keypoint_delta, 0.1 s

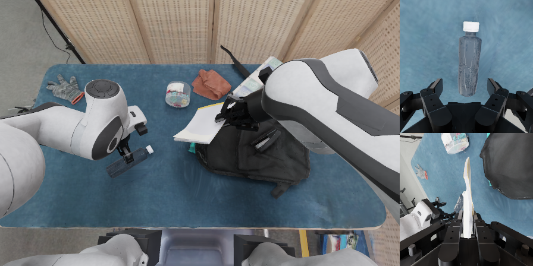R 60 539 251, -65 76 6, 67 61 -42, 13. L -277 721 217, -18 97 -15, 58 -2 -82, 72. Camera 841, -1 93 37, 100 1 0

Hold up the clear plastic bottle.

R497500500510508495492492506 L506506499493499504501498498
